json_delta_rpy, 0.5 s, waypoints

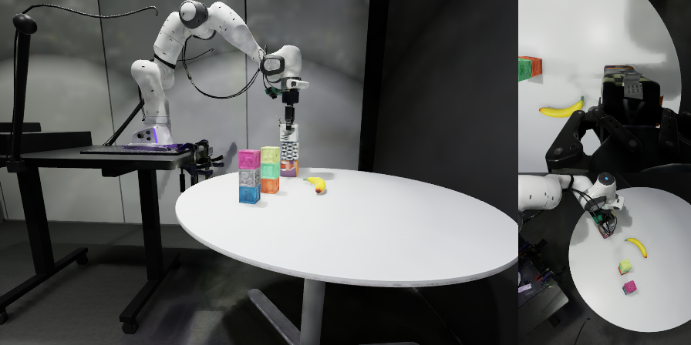R 652 -98 216, -1 -1 -100, 18 98 -2, 67. Camera 582 -1221 245, -6 98 -20, 100 6 0

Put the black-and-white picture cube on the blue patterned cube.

{"arm": {"position": {"x": 0.9, "y": 1.7, "z": -0.1}, "rotation": {"roll": 1.0, "pitch": -0.5, "yaw": 0.3}, "grip": 0.32}}
